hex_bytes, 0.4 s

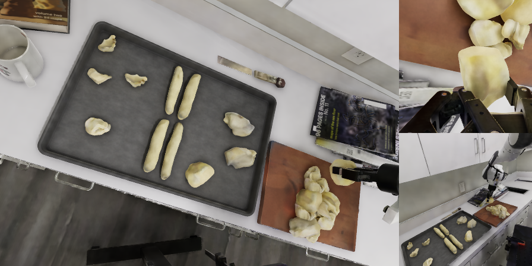R 658 616 56, -18 96 22, -98 -17 -8, 45. Camera 724, 31 93 21, 95 -32 0

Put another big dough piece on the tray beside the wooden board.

750A2D89781081B824F30
